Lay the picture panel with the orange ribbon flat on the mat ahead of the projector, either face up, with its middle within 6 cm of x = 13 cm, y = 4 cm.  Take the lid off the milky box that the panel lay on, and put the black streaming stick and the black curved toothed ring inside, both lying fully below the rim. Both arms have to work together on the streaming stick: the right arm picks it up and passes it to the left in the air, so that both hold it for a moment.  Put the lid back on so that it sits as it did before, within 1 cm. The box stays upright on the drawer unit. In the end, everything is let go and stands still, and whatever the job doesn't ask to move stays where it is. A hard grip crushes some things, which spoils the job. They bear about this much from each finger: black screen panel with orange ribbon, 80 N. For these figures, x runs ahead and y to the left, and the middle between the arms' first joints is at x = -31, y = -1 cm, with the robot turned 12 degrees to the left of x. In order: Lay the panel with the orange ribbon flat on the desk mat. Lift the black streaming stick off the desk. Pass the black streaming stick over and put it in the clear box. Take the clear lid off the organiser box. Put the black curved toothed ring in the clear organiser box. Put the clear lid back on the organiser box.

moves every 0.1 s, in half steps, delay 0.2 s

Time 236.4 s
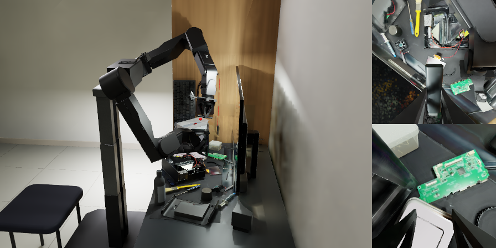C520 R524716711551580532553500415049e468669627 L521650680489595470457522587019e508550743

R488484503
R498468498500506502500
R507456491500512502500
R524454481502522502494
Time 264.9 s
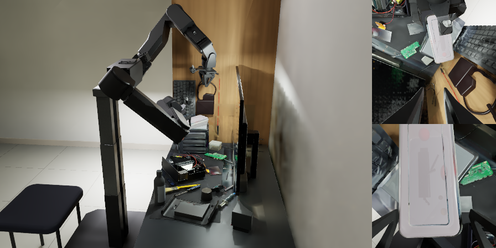C520 R496674727543583535555506417099e492645644 L524619729490599513460484590028e482521749

R471450491515484472500
R480462482511488477500
R490476481506492483500
R493482489505494489500
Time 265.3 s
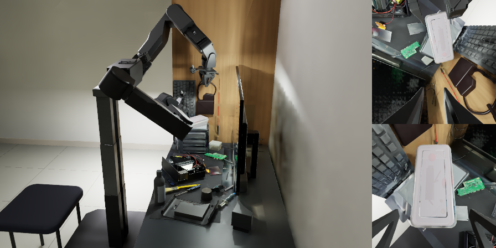C520 R494663726557568546561502421099e495641644 L524619729490599513460484590028e482521749

R494486497503496494500e495510491
R496492498e495510493
R494500499
R496498498
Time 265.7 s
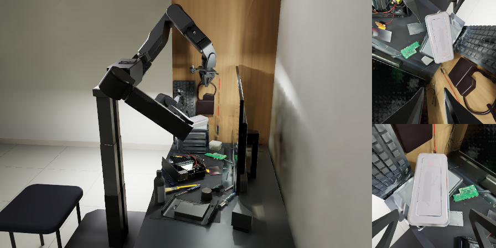C520 R494661725560565548563500422099e495641642 L524619729490599513460484590028e482521749

R496498500
R496498498
R496498500
hold
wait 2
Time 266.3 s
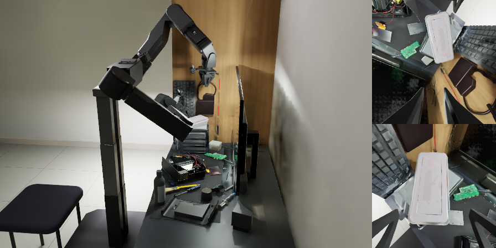C520 R493661725559565548563500422099e495641641 L524619729490599513460484590028e482521749

hold
hold
hold
hold
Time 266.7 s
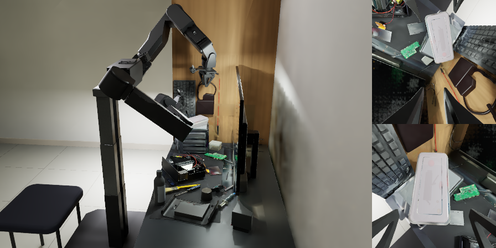C520 R493661725559564548563500422099e495641641 L524619729490599513460484590028e482521749

hold
hold
hold
hold
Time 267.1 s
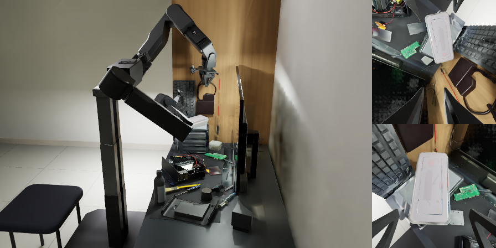C520 R493661725559565548563500422099e495641641 L524619729490599513460484590028e482521749

hold
hold
hold
hold
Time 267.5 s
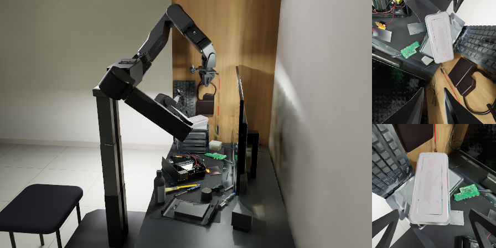C520 R493661725559565548563500422099e495641641 L524619729490599513460484590028e482521749

done
